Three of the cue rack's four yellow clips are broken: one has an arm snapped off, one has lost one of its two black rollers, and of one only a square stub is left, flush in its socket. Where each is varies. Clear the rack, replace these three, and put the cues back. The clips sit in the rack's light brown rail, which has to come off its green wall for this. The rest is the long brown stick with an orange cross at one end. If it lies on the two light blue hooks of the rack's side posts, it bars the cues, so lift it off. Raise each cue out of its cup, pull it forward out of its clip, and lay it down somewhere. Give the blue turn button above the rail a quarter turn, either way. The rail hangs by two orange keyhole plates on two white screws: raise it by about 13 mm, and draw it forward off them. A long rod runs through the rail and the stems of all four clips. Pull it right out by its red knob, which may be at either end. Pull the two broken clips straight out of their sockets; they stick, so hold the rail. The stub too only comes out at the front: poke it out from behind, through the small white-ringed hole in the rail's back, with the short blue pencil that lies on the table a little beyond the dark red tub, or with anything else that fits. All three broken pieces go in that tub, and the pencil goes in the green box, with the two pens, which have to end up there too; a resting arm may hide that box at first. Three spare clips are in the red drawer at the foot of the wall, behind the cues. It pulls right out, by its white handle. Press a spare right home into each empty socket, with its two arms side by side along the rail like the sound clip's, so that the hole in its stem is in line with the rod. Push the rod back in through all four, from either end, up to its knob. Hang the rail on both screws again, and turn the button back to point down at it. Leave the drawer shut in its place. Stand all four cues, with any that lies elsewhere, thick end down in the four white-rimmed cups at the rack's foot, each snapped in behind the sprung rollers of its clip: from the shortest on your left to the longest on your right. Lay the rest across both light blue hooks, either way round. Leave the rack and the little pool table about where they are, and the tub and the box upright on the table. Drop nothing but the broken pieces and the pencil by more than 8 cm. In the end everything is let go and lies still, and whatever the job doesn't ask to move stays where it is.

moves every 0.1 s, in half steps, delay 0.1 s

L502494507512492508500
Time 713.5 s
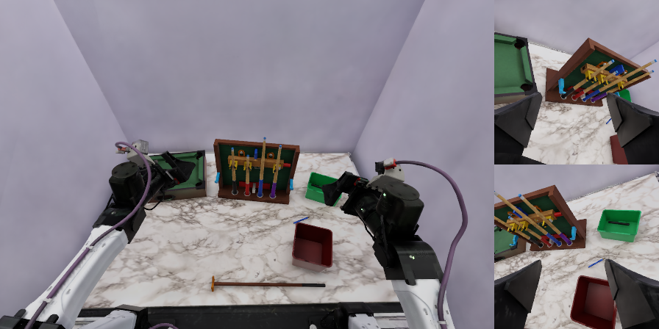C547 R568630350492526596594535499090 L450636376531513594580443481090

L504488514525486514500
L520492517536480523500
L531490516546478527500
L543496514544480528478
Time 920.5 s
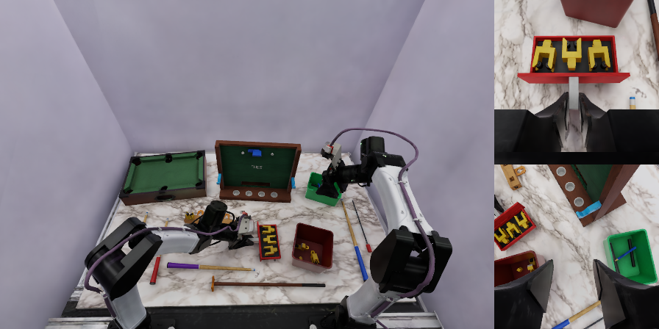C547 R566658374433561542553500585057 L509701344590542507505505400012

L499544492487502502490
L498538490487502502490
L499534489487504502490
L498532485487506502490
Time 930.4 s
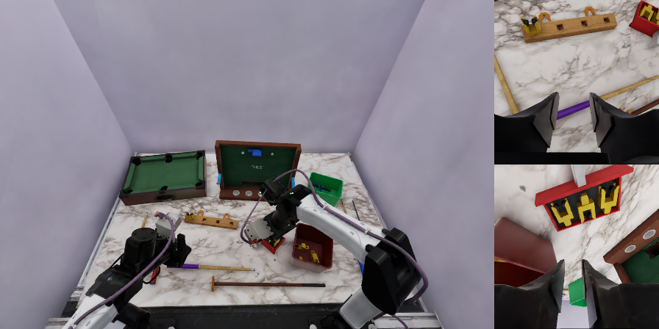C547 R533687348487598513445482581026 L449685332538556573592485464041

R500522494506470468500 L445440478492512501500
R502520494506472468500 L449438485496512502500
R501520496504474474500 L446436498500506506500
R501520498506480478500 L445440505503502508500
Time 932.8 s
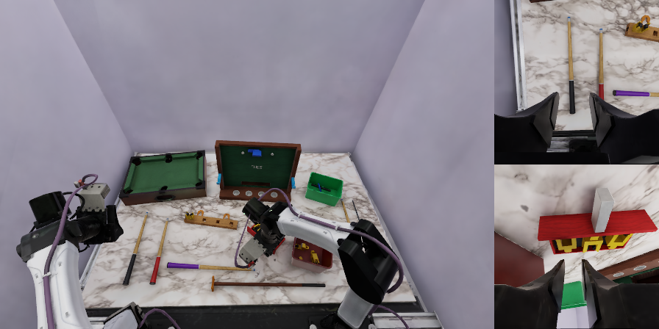C547 R528700346500599515426490566026 L400663335503574567600495502041

R509506489497500495500 L470462513511494512500
R509506489497500495500 L477464511509496511500
R509506489497500495500 L478464513509498511500
R509506489497500495500 L478464513511498509500
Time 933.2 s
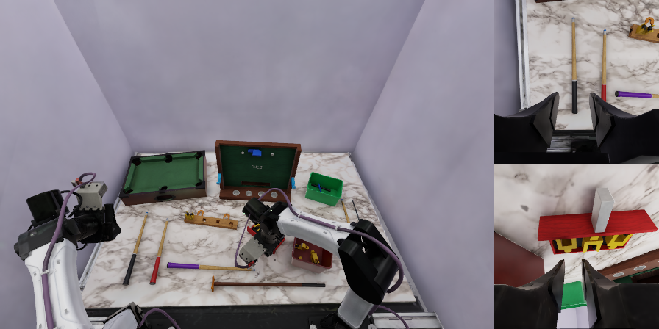C547 R528700346500599515426490566026 L398662335501575567600496504041

R508506491497500495500 L479466511511498509500
R507504492 L484470510511498509500
R504502495 L489480509508500507500
R504502498 L493488508506500505500
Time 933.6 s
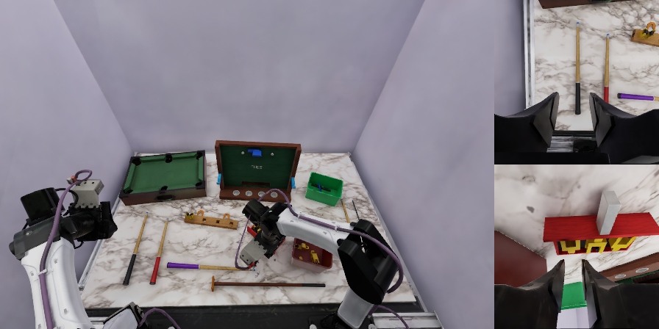C547 R529701345502599514425492566026 L397659336498573568600498505041

L495490506505500504500
L495494506
L497494503
L497496503
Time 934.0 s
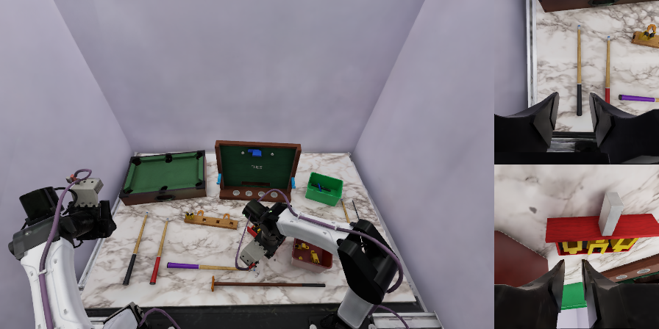C547 R529701345502599513425493566026 L396658336498572569600499504041

hold
hold
hold
hold
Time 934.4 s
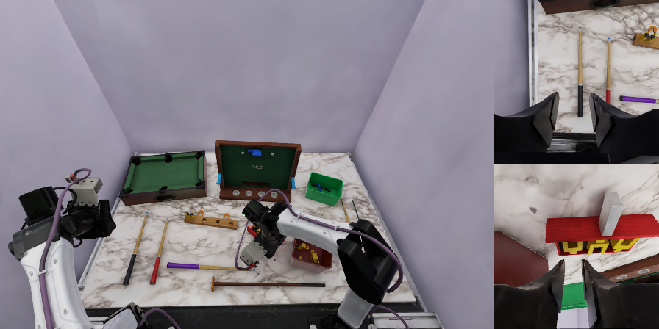C547 R529701345502599513425493566026 L396658337497571570600500505041

R500500506
R501502511
R501500511
R498498509
R496494510
R496492510
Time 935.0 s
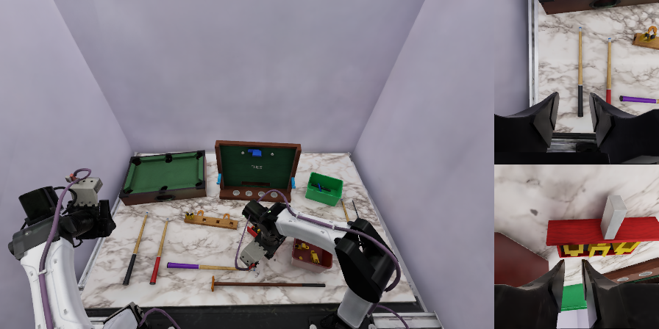C547 R529702345503599512425494566026 L396658337497571570600500505041

R496492510
R495492509
R495492509
R495494509
R495494509
R495494509
R495494509
R495494506
R496496505
R497498503
hold
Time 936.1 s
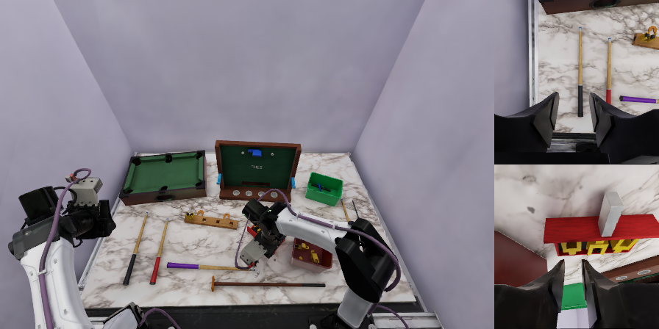C547 R529702345503599513425494566026 L396658337497571570600500505041

hold
R500498500500498500515
R500498500500498500515
R501506498498498499511
R503514497495500496500
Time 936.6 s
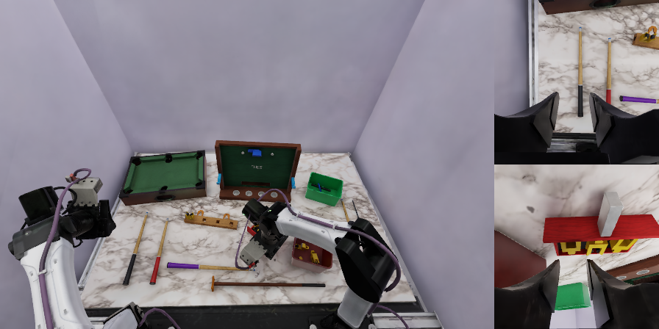C547 R529701345503599513425494565040 L396658337497571570600500505041

R504522495494500495500
R505528494492500493500
R504522495494500495500
R504520495494500495500
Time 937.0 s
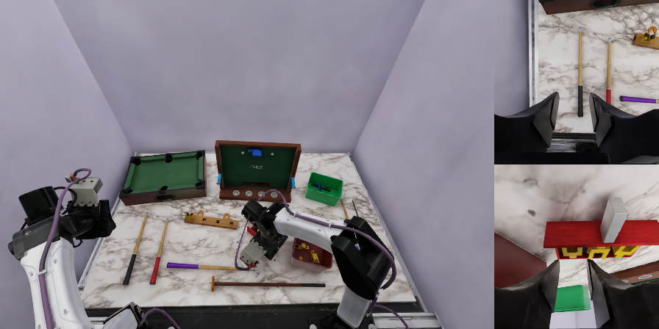C547 R529704345505599511424496565040 L396658337497571570600500505041

R504518495494500495500
R504518495495500496500
R505520494494500495500
R505520494494500495500
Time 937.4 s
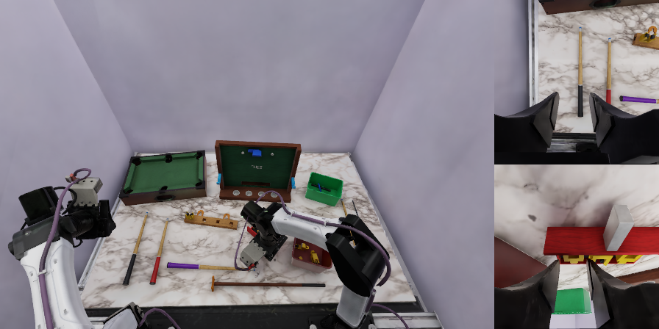C547 R529706345506599509424499565040 L396658337497571570600500505041

R505522494494500495500
R505518494495500496500
R504510495
R503506497
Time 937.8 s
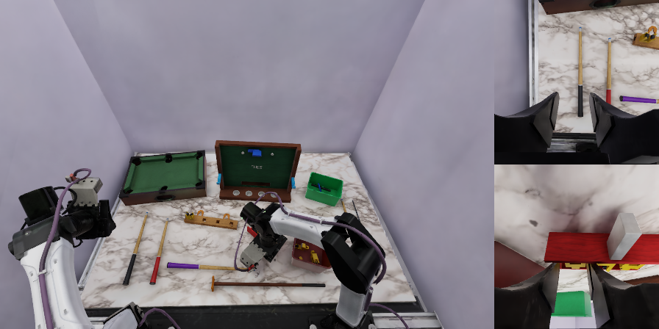C547 R530708345508599507424501565040 L396658337497571570600500505041

R504506495
R504506495
R504506495
R504506495
R504506495
R504506495
R504506495
R504506495
R504504495
R504504495
R504504495
R504504495
R503502497
R503502497
R503502497
R503502497
R503502497
R503502497
R503502497498500499460
R503502497498500499460
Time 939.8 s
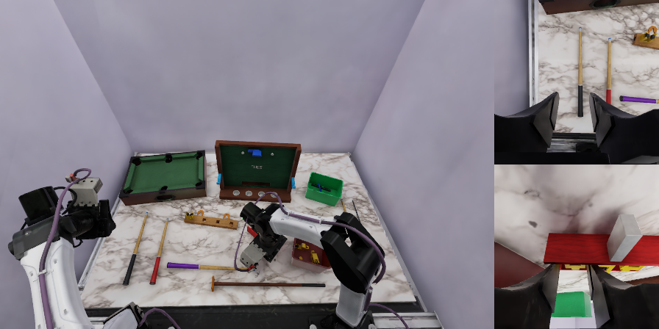C547 R530708344509599507424502565034 L396658337497571570600500505041

R498502499500500500473
R494500500500500503473
R494500500500500503473
R492478503506500508490
R488454508512500513490
R485432511518500519490
R478412516523502525490
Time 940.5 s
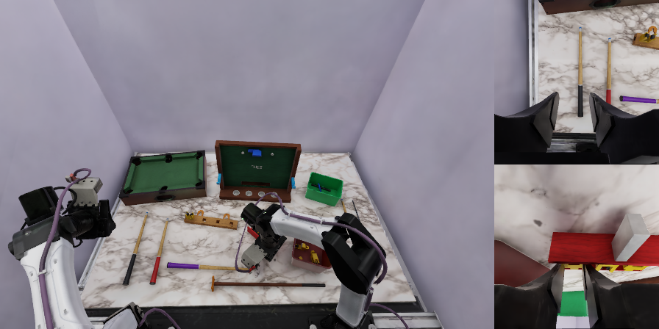C547 R531708344509599508424502565027 L396658337497571570600500505041

R469408520526510534490
R464416519525520538490
R459436520521530543490
R454448519520536544490
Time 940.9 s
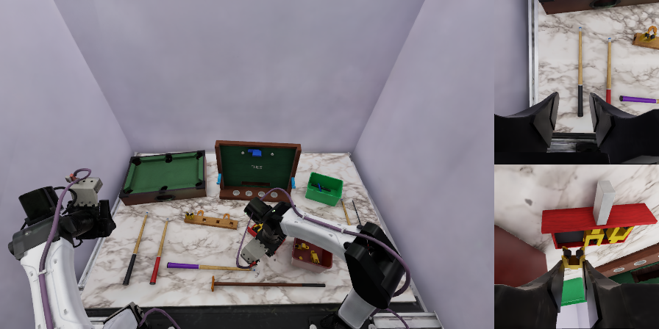C547 R529697346499598518427487567027 L396658337497571570600500505041

R449454519519538548490
R445454521520540550490
R438450522522540554490
R432446526523542555490
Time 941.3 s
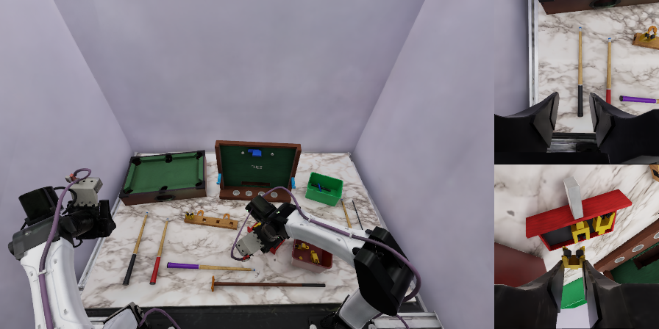C547 R526695348488596526442472577027 L396658337497571570600500505041

R426444523523540555490
R421442524523540555490
R419442525523540555490
R419440525523540555490
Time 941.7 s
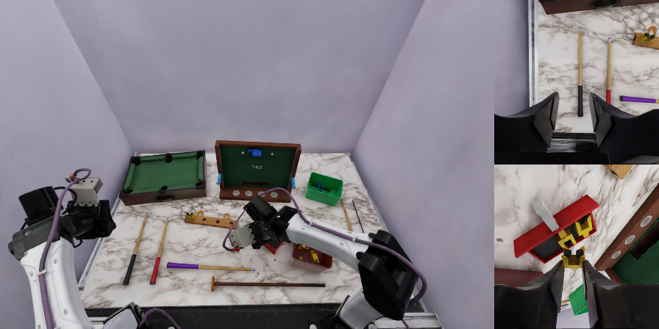C547 R519693349477591535462458583027 L396658337497571570600500505041

R420438528526540555490
R420438528526542555490
R418438529526542555490
R418440532526542555490
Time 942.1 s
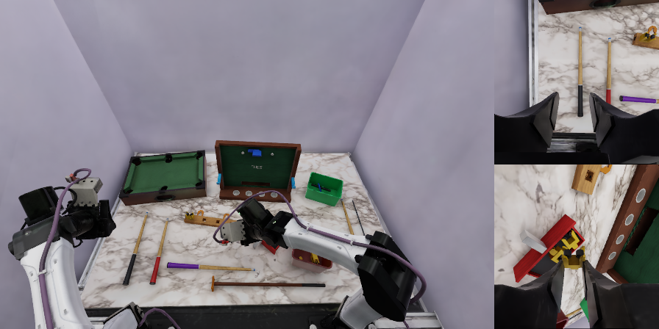C547 R510690351469583546484447583027 L396658337497571570600500505041

R416444535526544555490
R413448535525544556490
R412448534525544556490
R410442536525544559490
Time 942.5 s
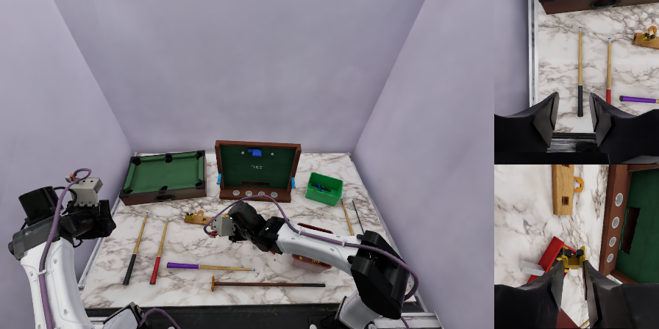C547 R502688353465573558507440580027 L396658337497571570600500505041

R409434537527544561490
R408428539528544562490
R405422542528544565490
R405418542528544565490
